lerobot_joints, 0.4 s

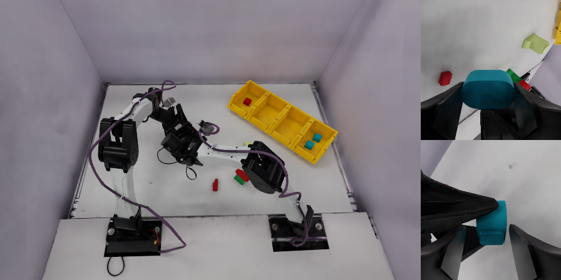R joints 61 129 98 -20 58 91, 373 120 99, 91 -11 -41, -37 -67 -64, 54. L joints -9 121 93 -48 41 -27, 392 125 88, 8 -68 -73, 21 -71 67, 63. Camera -159 38 931, 51 -2 -86, -2 -100 1
{"right_j1.pos": 61.1, "right_j2.pos": 129.1, "right_j3.pos": 98.3, "right_j4.pos": -19.7, "right_j5.pos": 58.0, "right_j6.pos": 90.7, "right_grip.pos": 57, "left_j1.pos": -8.7, "left_j2.pos": 120.9, "left_j3.pos": 92.7, "left_j4.pos": -48.4, "left_j5.pos": 41.3, "left_j6.pos": -27.4, "left_grip.pos": 67}

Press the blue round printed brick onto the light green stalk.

{"right_j1.pos": 60.2, "right_j2.pos": 129.6, "right_j3.pos": 97.3, "right_j4.pos": -16.6, "right_j5.pos": 57.2, "right_j6.pos": 87.5, "right_grip.pos": 57, "left_j1.pos": -8.7, "left_j2.pos": 121.1, "left_j3.pos": 92.7, "left_j4.pos": -48.4, "left_j5.pos": 41.3, "left_j6.pos": -27.8, "left_grip.pos": 23}
